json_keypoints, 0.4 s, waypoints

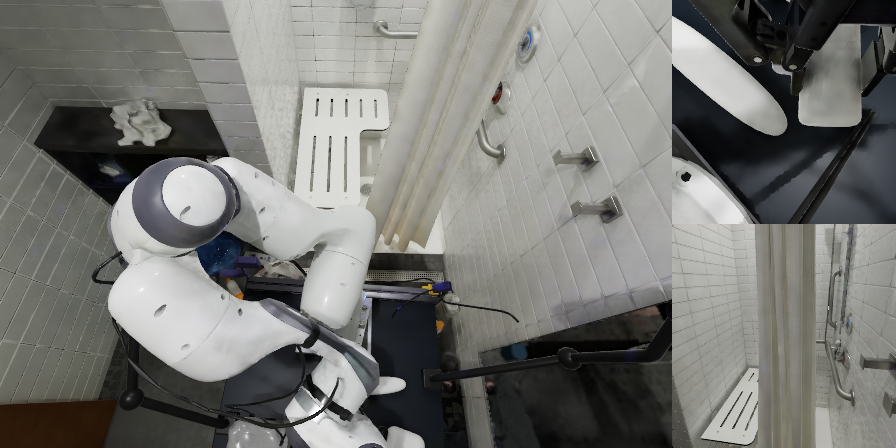R -264 -11 502, 17 14 -98, -71 70 -2, 42. Camera -223 -5 1390, 46 3 -89, 6 -100 0
{"arm": {"points": [-284.3, -28.0, 618.9, -242.3, -33.0, 502.4, -286.5, 10.6, 501.1]}}

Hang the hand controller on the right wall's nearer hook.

{"arm": {"points": [-215.9, -156.6, 694.0, -181.6, -138.7, 579.9, -199.9, -126.9, 578.3]}}
